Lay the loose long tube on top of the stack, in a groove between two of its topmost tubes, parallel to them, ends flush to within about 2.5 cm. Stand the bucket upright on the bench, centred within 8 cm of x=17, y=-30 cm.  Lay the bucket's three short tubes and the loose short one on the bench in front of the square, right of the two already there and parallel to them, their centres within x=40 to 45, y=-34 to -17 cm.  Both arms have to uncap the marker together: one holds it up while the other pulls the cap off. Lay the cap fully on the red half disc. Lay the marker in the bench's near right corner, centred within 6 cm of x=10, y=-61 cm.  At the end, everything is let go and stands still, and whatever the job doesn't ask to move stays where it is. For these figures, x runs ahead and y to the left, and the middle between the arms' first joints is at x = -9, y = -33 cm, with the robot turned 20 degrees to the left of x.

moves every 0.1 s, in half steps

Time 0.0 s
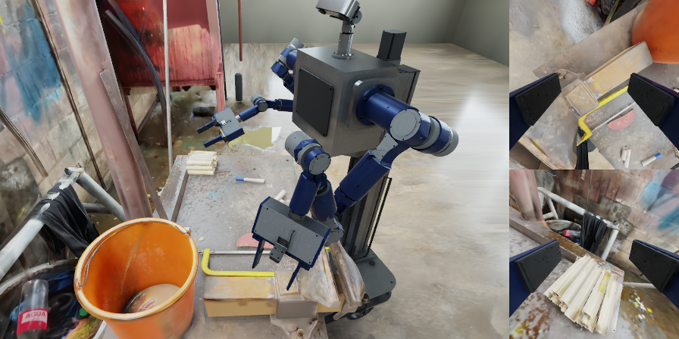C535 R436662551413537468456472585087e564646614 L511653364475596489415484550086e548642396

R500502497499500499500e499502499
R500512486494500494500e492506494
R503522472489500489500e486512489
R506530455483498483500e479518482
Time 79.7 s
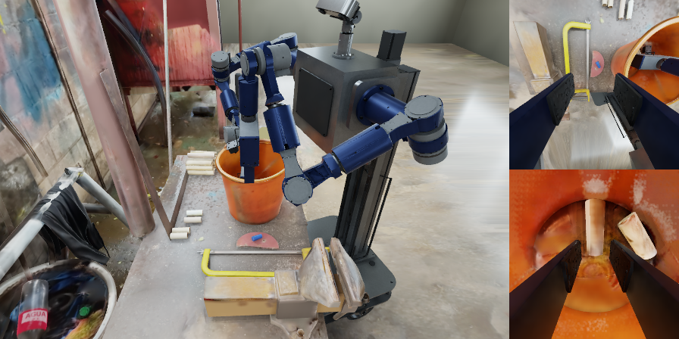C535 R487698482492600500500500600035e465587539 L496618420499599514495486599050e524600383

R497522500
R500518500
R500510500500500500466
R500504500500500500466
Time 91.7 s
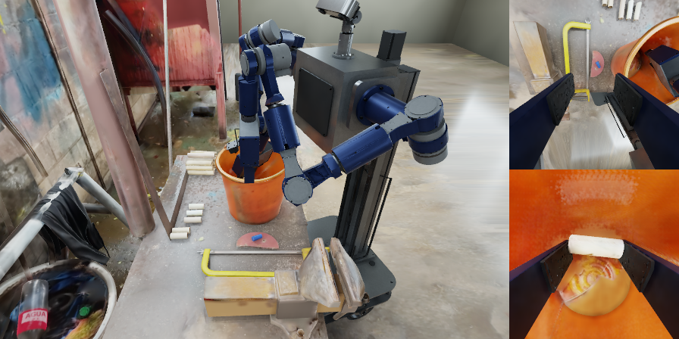C535 R487675494472592527570500572058e496549516 L496618420499599514495486599050e524600383

R501398487492516497490
R501398484490518496490
R499398484490520496490
R497398486490520496490e516436544
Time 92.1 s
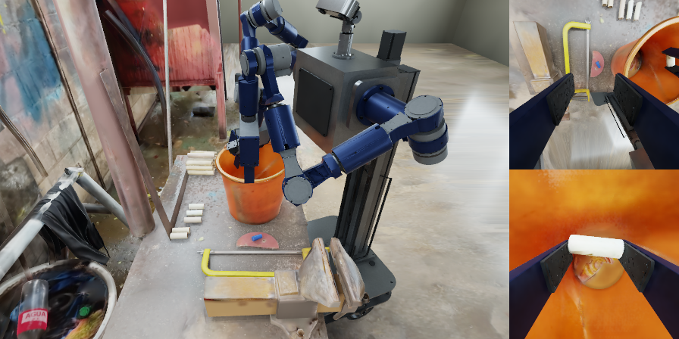C535 R487653491478594525579502561058e496534525 L496618420499599514495486599050e524600383

R472406489487524496490e504444550
R449416491486528494490
R431428496484528493490
R418440497484528493490
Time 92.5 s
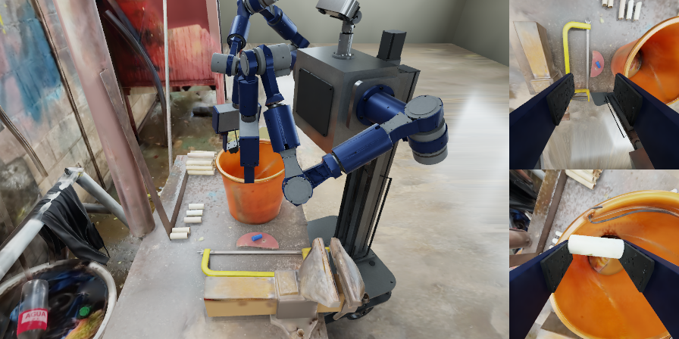C535 R475636489487598518590504544058e492526536 L496618420499599514495486599050e524600383

R414444499484530493490
R415444500484530493490
R414444499484530493490
R415446500484530493490
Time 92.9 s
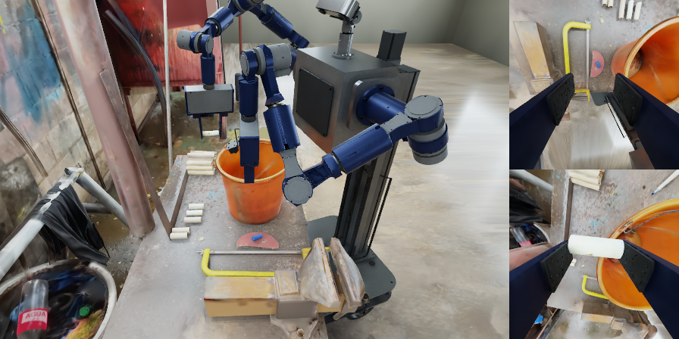C535 R457623488495600508597503522058e484527545 L496618420499599514495486599050e524600383

R414444499484530493490
R414444499484530493490
R455470500492516494490
R489494500
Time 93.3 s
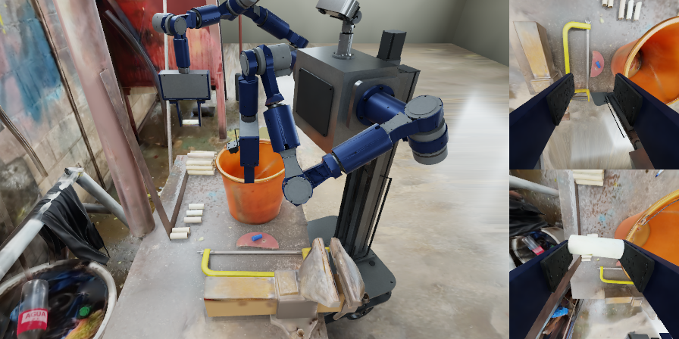C535 R442615489500600500600500506058e479530549 L496618420499599514495486599050e524600383

hold
hold
hold
R494518500e494508500
R479564496501500501490e476534493
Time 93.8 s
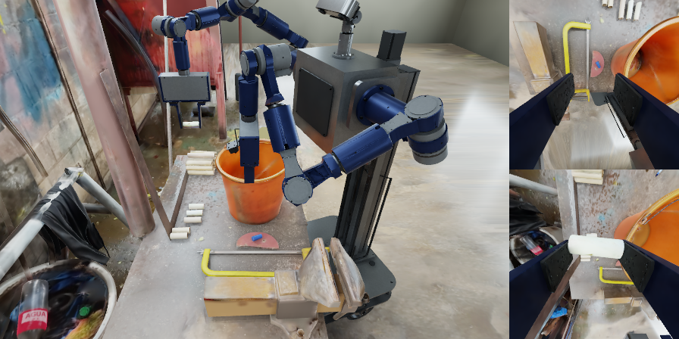C535 R442618488500600501600500506058e477533548 L496618420499599514495486599050e524600383

R465624493503500503490e456568487
R462674496504498504490e445598484
R470704496504494504490e443620486
R489718497501492501490e451634487
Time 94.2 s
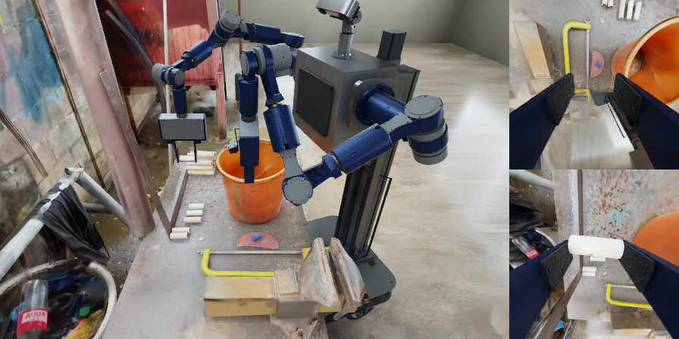C535 R435656486497600503599503510058e467554544 L496618420499599514495486599050e524600383

R510714499499492501490e463634494
R524684499496492501490e477620500
R531646503497492500490e489598500
R524588504e497560500
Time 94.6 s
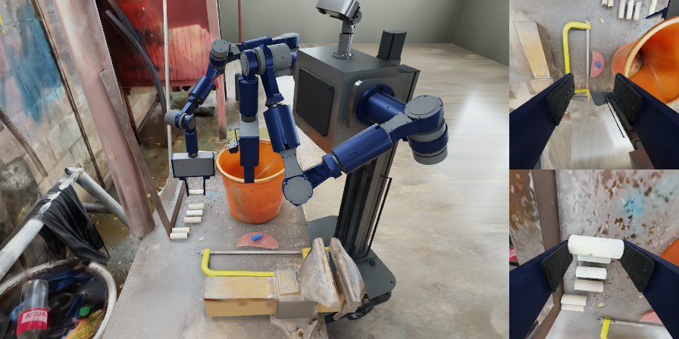C535 R440691486496600500599504515058e462577544 L496618420499599514495486599050e524600383

R511534500e500524500
R503506500
R500500500
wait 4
R500510500
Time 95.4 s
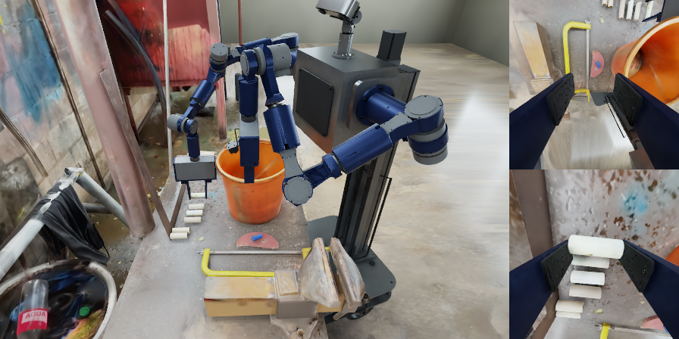C535 R440694486496600500599504515058e462580544 L496618420499599514495486599050e524600383

R500522500
R500526500
R499524501
R501520501
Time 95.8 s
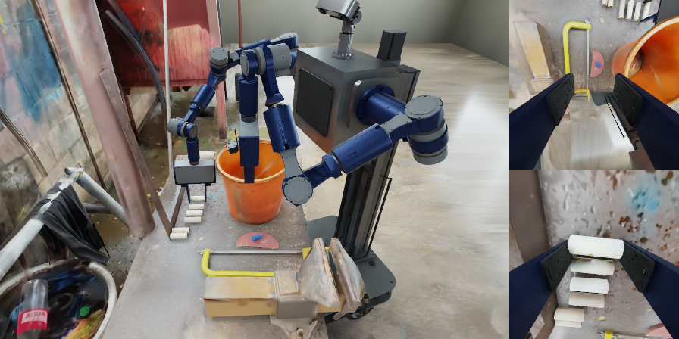C535 R440699486496600500599504514058e462583543 L496618420499599514495486599050e524600383

R501518501
R500510500500498500514
R500502500500498500511
R500500500500500500505
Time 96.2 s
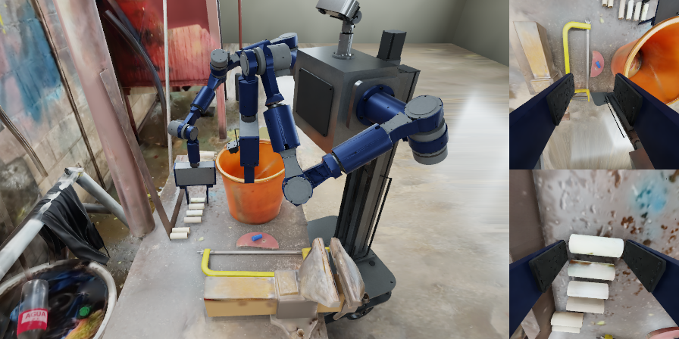C535 R440700486496600500599504515070e462584543 L496618420499599514495486599050e524600383

hold
hold
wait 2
R501464507
R500428514
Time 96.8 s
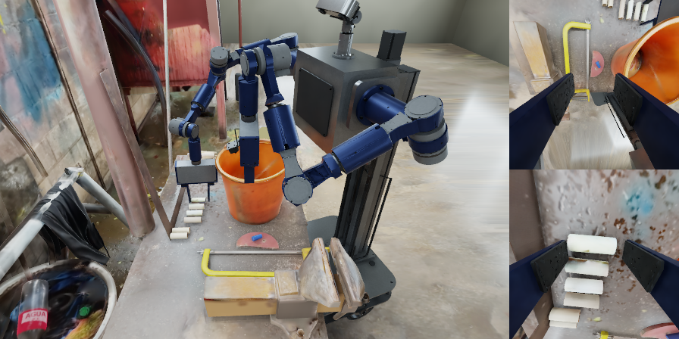C535 R441696487497600500599503516068e462580545 L496618420499599514495486599050e524600383

R497420528500500500507
R493424544500502500507
R499428549500500500508
R497426548499500501506
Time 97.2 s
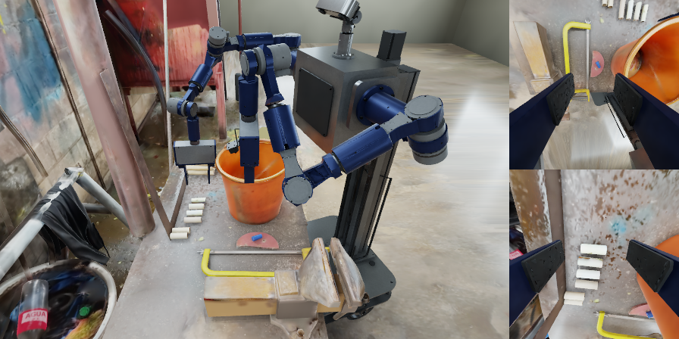C535 R441679496496600500599504516080e459566555 L496618420499599514495486599050e524600383

R497426548500500500507
R496428549500500500506
R496460527
R497488506e504482501
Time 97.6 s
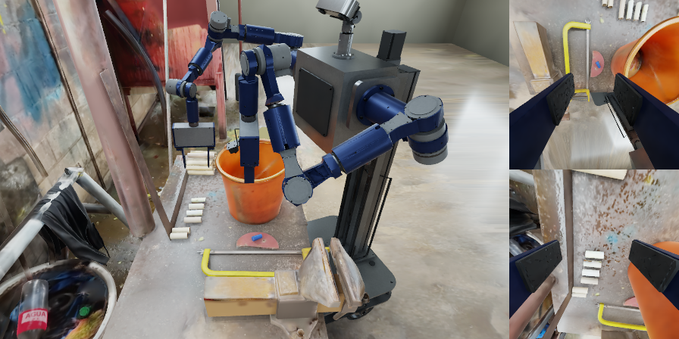C535 R439668504496600500599504515085e459556564 L496618420499599514495486599050e524600383

Re504490493
hold
hold
hold
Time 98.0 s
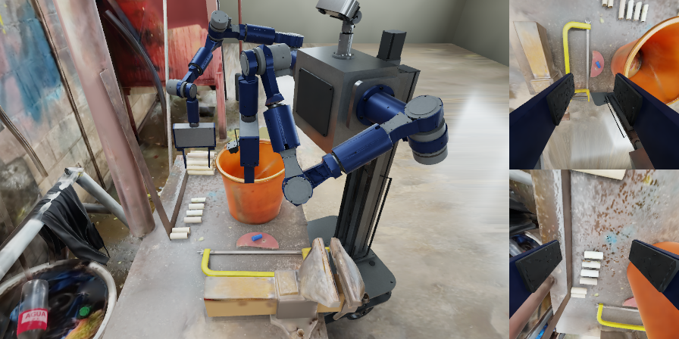C535 R440668504497600500599503515085e459555563 L496618420499599514495486599050e524600383

hold
hold
hold
hold
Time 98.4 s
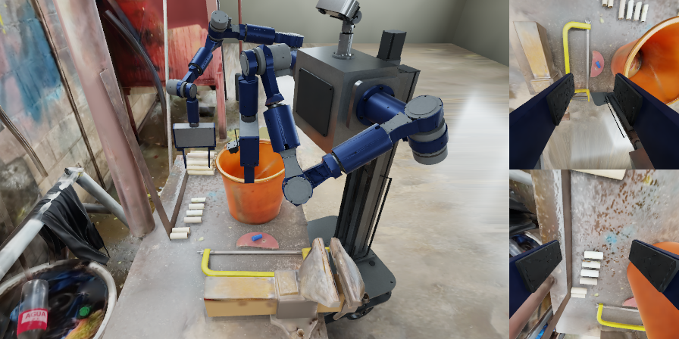C535 R440668504497600500599503515085e459555563 L496618420499599514495486599050e524600383

hold
hold
hold
hold
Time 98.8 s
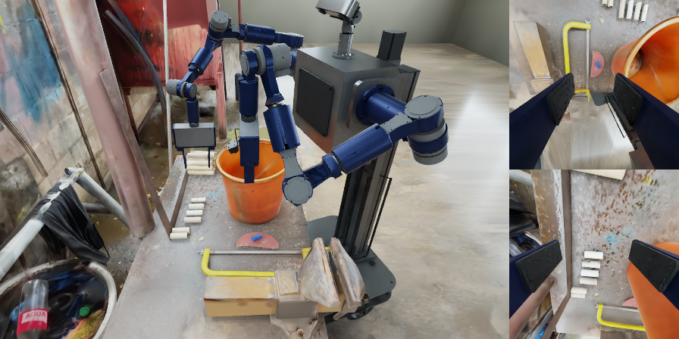C535 R440668504497600500599503515085e459555563 L496618420499599514495486599050e524600383

hold
hold
hold
hold
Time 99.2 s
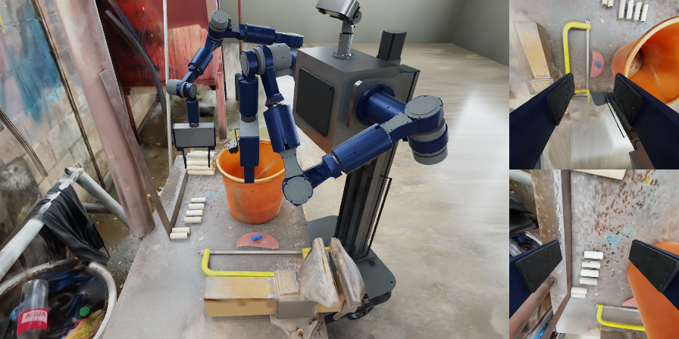C535 R440668504497600500599503515085e459555563 L496618420499599514495486599050e524600383

done
